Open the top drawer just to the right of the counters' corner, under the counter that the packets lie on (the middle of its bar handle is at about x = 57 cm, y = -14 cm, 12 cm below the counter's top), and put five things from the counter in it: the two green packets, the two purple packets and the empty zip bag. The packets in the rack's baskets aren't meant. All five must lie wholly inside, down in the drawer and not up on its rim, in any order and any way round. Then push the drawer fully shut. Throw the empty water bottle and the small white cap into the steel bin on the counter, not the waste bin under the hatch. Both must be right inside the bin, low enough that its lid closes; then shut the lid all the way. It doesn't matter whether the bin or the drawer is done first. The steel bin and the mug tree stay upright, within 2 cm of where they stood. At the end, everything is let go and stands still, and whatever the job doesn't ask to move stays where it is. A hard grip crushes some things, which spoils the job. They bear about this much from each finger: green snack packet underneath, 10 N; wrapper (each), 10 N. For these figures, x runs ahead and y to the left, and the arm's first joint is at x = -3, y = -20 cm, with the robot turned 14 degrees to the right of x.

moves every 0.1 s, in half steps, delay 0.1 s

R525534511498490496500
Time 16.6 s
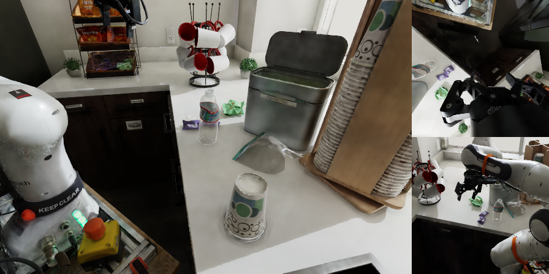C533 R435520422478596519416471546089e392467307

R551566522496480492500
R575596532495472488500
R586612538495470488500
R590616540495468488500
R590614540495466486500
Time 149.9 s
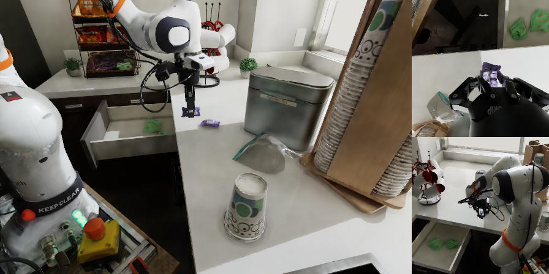C533 R486587424501600500489500599045e417460347

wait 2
R470504501500496500500
R440508503500492500500
R416512506500488500500
R396512507502480498500
R390510507504474498500
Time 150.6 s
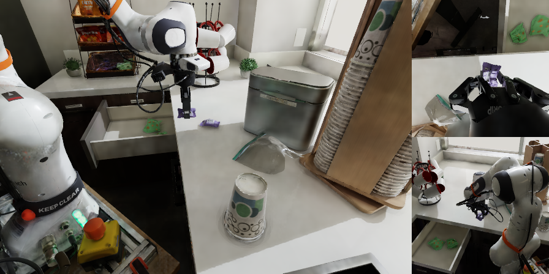C533 R479589425500600498484502599045e416460347

R390508505506470496500
R418504502506476496500
R420504500506476496500
R418506502508474496500
R406510505508470498500
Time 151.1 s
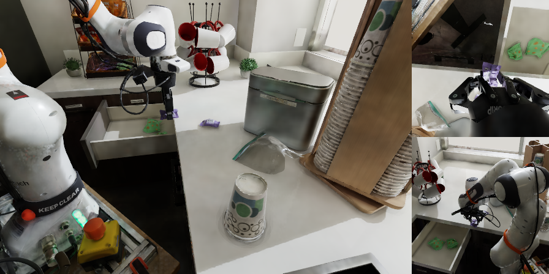C533 R463591426500600497471503596045e412459343

R422508504508476498500
R420512508508474498500
R417514512508474498500
R405518515508470500500
R423514512508476500500
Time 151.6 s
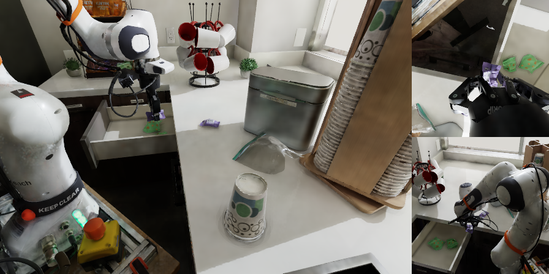C533 R448594429502600497456503590045e409459342

R423520518508476500500
R423526526508474502500
R414534534508472502500
R430532531508478504500
R436540539506478504500
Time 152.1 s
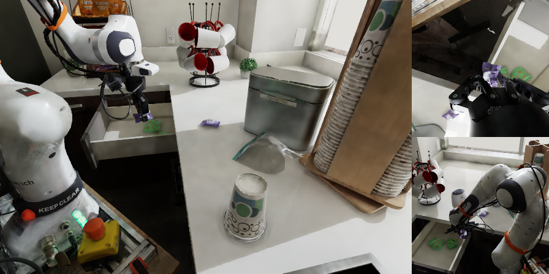C533 R435597433503600498443503582045e408459345

R444548549506476504500
R441556561506474504500
R453546554504480504500
R459554560504478504500
R465558566504474504500
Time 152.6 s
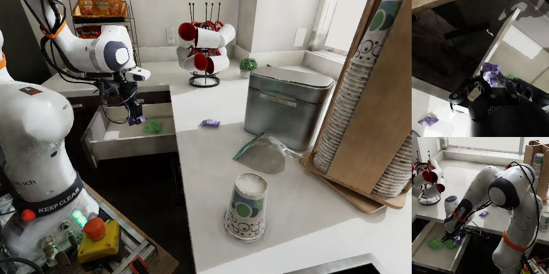C533 R426605440502600499434502575045e410461355

R464566572504470502500
R471556561502476502500
R473568553502482502500
R478578549504486502500
R478590547504486502500
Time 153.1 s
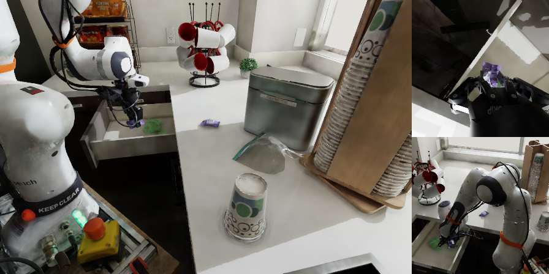C533 R422615449502600499425502566045e414465370

R480574537504490502500
R485576527504494500500
R493572520
R495568514
R495562512
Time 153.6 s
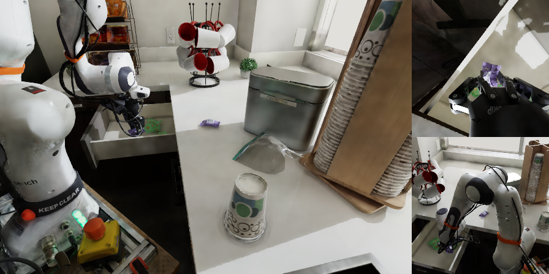C533 R420629452501600499422501563045e417472382

R495552512
R495538512
R497530512
R498524510
R498522510
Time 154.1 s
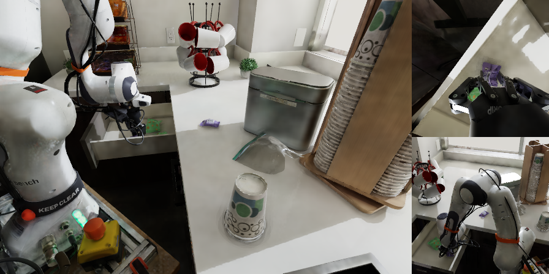C533 R420637453501600499422502563045e418477389

R496522508
R496522508
R496522508
R496516508
R498510508
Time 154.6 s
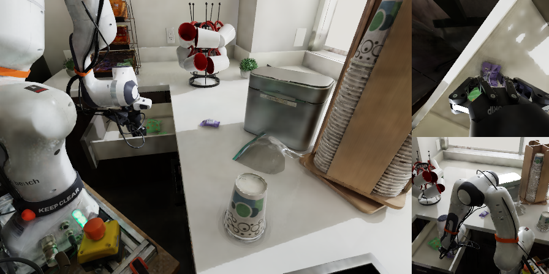C533 R420640453501600499422502563045e418479392

R498506508
R498502508
R496500506
R496500506
R496500502
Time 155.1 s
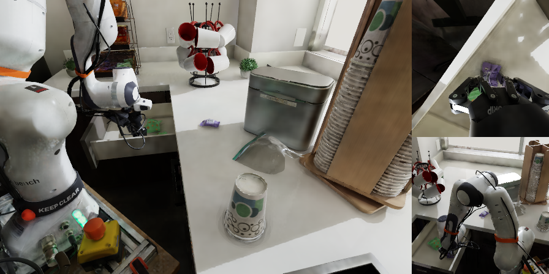C533 R420640454501600500422501563045e418480393

hold
R498500496
R500500494
R500498494
R500498496
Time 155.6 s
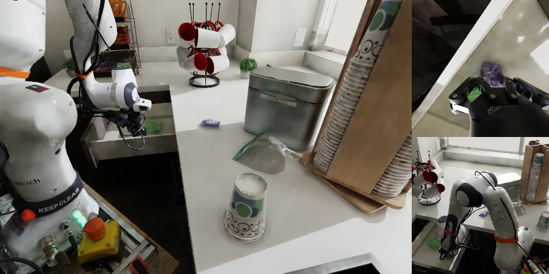C533 R419641454501600501422500563045e417480393

hold
hold
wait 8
R500498500500500500513
R500498498500500502513
R500500498500500502511
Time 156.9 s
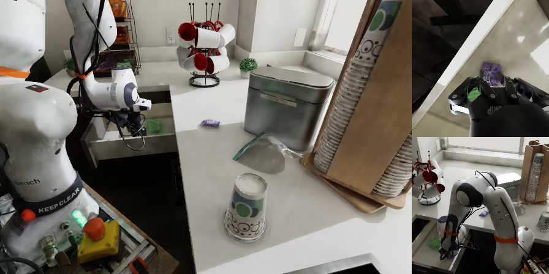C533 R419641454501600502422500563057e417480393

hold
hold
hold
hold
hold
hold
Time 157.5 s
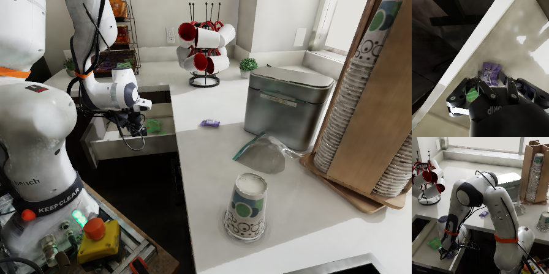C533 R420641454501600501423500563058e418480393

hold
hold
hold
R500452500
R500404500
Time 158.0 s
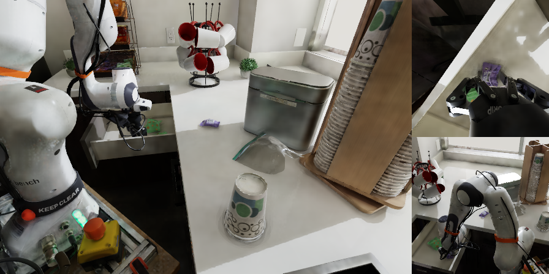C533 R419640454500600502422499563058e418478390

R500360498498508500500
R502332492498514498500
R505322486498524498500
R505324478498532498500
R538346468498538500500
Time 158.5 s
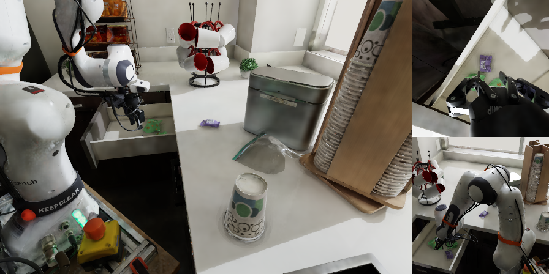C533 R421610456501600502429499571058e414467371

R568368459498540500500
R598402453498546500500
R615428449498554500500
R625450448498556502500
R631462448498556504500
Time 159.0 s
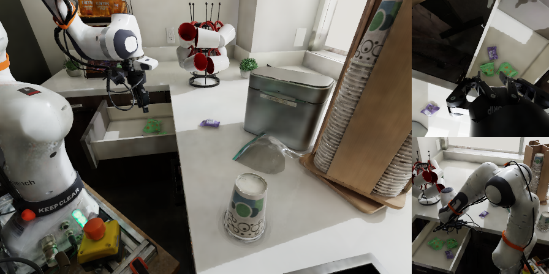C533 R438594449503600502449499586058e412461355

R635470450498552504500
R636474452498550502500
R638474459498548502500
R640474463498548502500
R644474465496548502500
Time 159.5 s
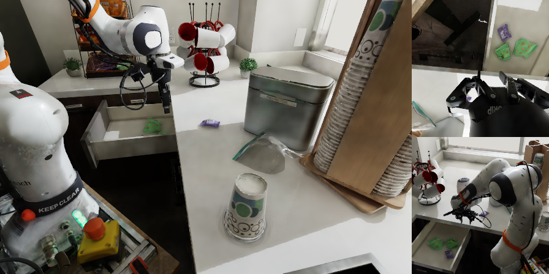C533 R465590438502600502476499597058e415460350

R646476465496550502500
R644480469496554502500
R641486473496556502500
R625492480496544504500
R611496485494530504500
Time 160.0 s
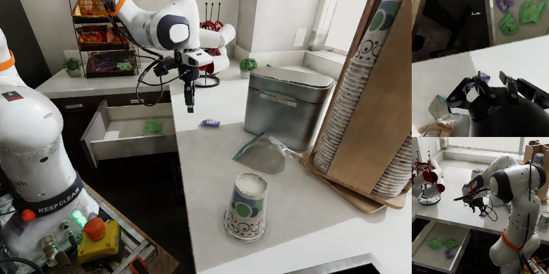C533 R491584429503600502506498600058e419461351

R584498494496520504500
R566500501496514504500
R546502506496508504500
R536502508496506504500
R524504509496504504500
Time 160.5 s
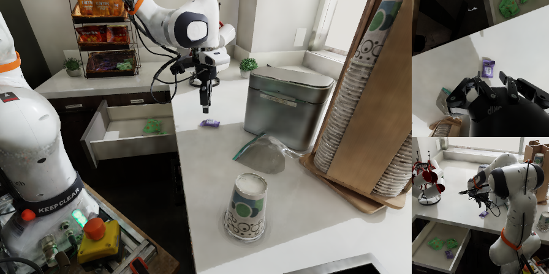C533 R502583427503600501514499599058e423462353

R518504509
R514504507
R512504507
R512502507
R512502509
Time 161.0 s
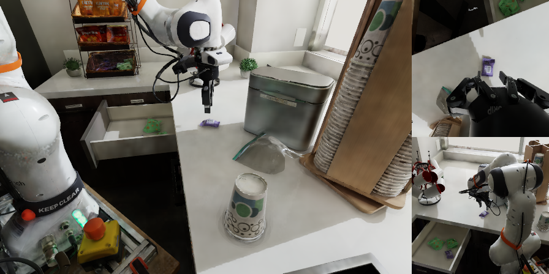C533 R504584427503600500515500599058e424462355

R508504508
R502504506
R498502504
R496500502
R496496500
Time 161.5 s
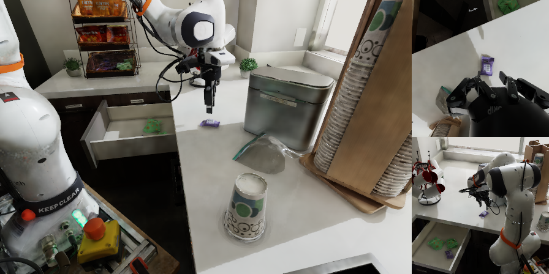C533 R505584428502600499515501599058e426463357

R498496498
R498496498
R498496498
R496498498
R496498498
R496498498
R496498498
R496498498
R496498498
R496498498
R496500498
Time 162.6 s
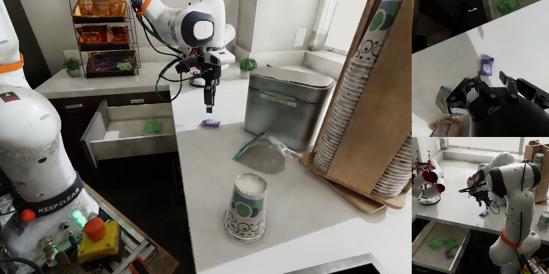C533 R505584428502600499515500599058e426463357

R498502498
hold
hold
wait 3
R500526500502502500500
R500546498
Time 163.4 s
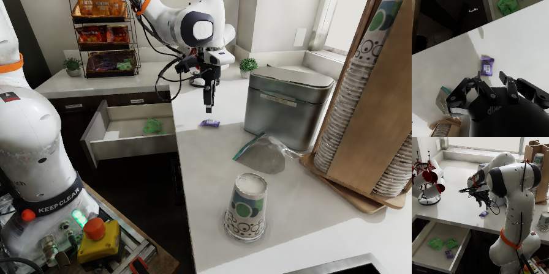C533 R504584428501600499515501599058e426463357

R502560500502504498500
R508564502
R512558505500504498500
R514550507
R514542507
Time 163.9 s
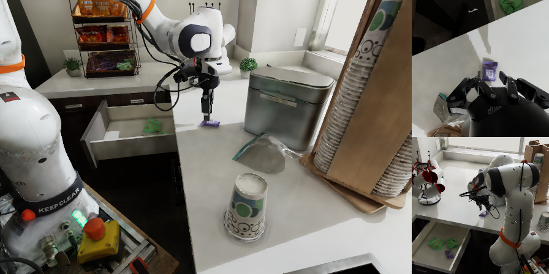C533 R503593427500600499516501599058e427464359

R514536509
R514534507
R514532507
R514532507
R514532507
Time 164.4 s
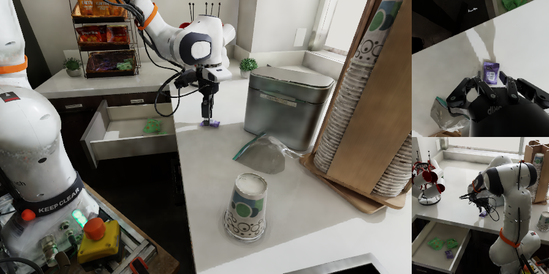C533 R503597427500600499517501599058e429465361

R514526507
R514522507
R512516507
R512514507
R512512507
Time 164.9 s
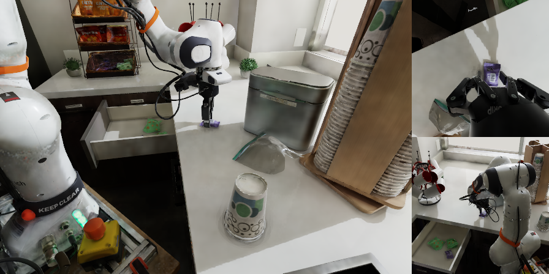C533 R503599427500600499517501598058e430466362

R512512507
R510512506
R508510504
R508504502
R506500502
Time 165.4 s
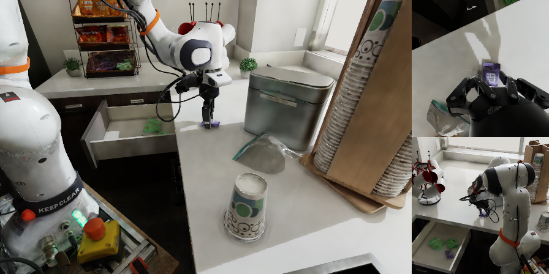C533 R504601427501600500518500598058e431466363

R506496502
R504496502
R504498502
hold
hold
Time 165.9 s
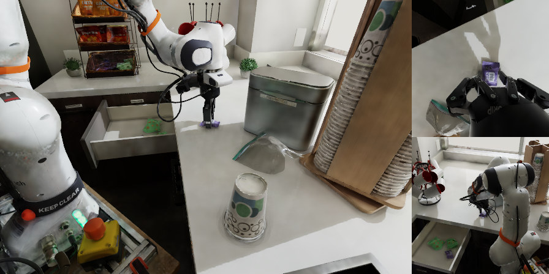C533 R505600428502600500518500598058e431466363

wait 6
R496498498
R496498498
hold
hold
hold
hold
R498498500500500500487
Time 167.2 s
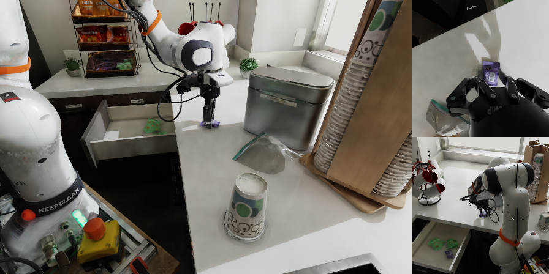C533 R504601427501600499518500598058e431466364

R498498500500500500487
R500498500500500500491
hold
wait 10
R498500500500500500506
R498500500500500500506
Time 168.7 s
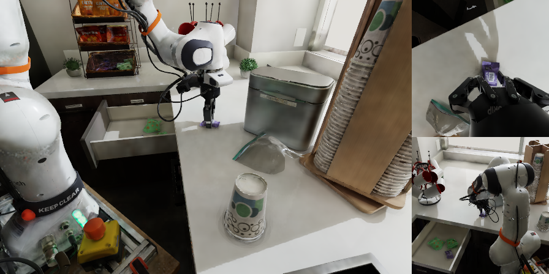C533 R504600428501600499518500598050e431466364

hold
hold
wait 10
R500500498500500500494
R500500498500500500493
R500500498500500500495
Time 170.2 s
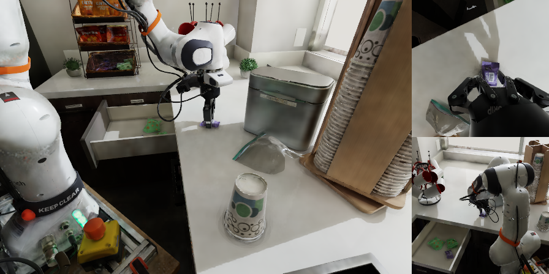C533 R504600428501600499518500598046e431466363

R500500498
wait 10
R500480500
R500462500
R500428500
R502400502
R504416502
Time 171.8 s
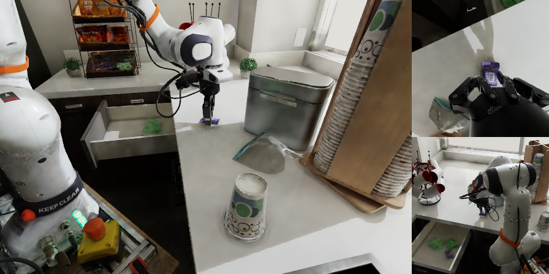C533 R503593428500600500518500598046e429465361

R508444500
R508478498
R510498496
R510506496
R510506498
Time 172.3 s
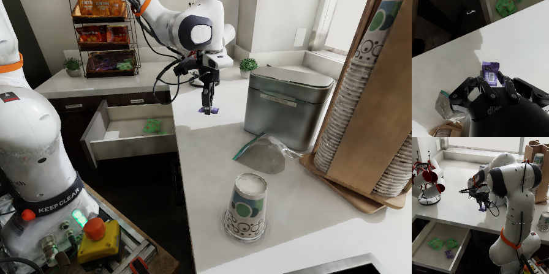C533 R503586428500600501517499599046e426463356

R510506500
R508506502
R508504504
R506502506
R504500506
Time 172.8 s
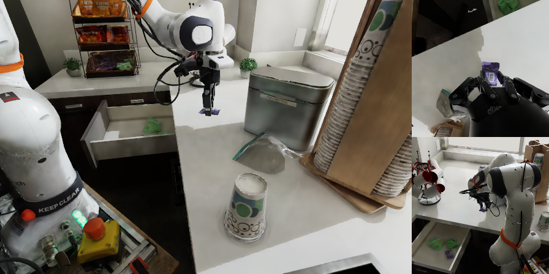C533 R504587427501600499517500598046e426463357

R502498506
R500498504
hold
hold
hold
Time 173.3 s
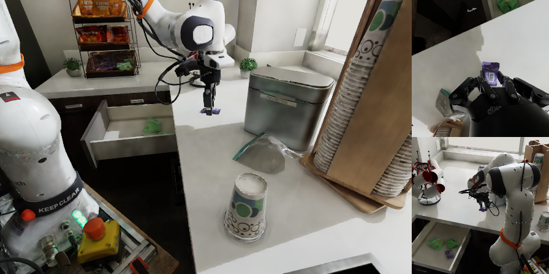C533 R505587428501600499518500598046e426463357

hold
R470502507
R441504513500496500500
R415506520500494500500
R419504512502494500500
R413500510504488498500
R412498508504484498500
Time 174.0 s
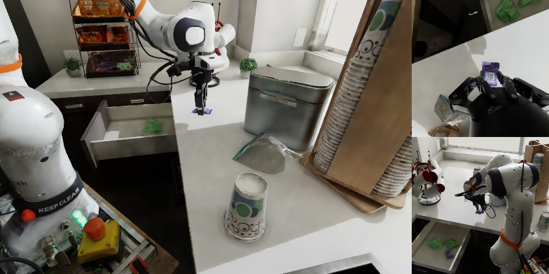C533 R494588432500600497514502599046e424463357

R403498511506478496500
R419498510506482496500
R417500510506482496500
R415500510506482496500
R407502514506482496500
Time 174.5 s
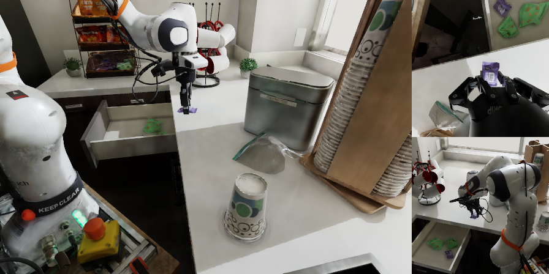C533 R479589435500600497502503600046e420461354

R423500510506486496500
R421500510506486496500
R417502510506486496500
R409502514506484496500
R426502508506486496500
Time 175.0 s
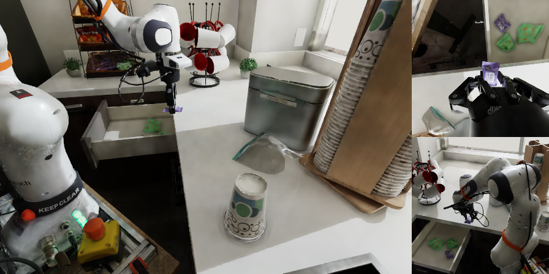C533 R464590439500600497492503600046e416460352

R423502510508486496500
R419502510508486496500
R409502514508484496500
R426500508506488496500
R423500510506488498500
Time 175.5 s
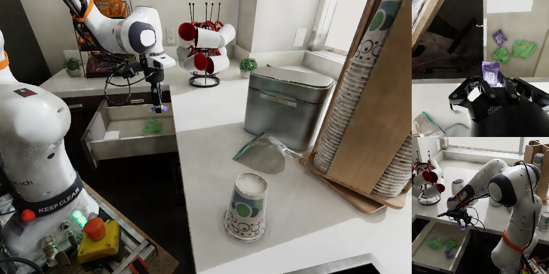C533 R449591442501600497483503598046e413460351

R421502510506488498500
R411504514508486498500
R425504510508488498500
R423504510508488500500
R419504512506486500500
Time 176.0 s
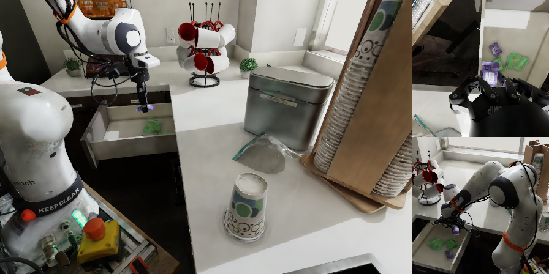C533 R435592446502600497474503597046e411460352

R411506516506484500500
R425506512506488500500
R421510514506486502500
R421516516506484502500
R411522520506480502500
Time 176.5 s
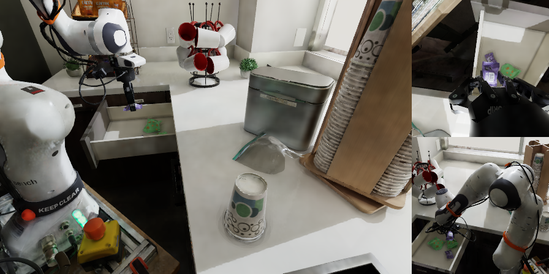C533 R421593448503600498464503593046e409460353

R425522516506484502500
R425530518506486502500
R425536520506486502500
R419542524506484502500
R433536521504488502500
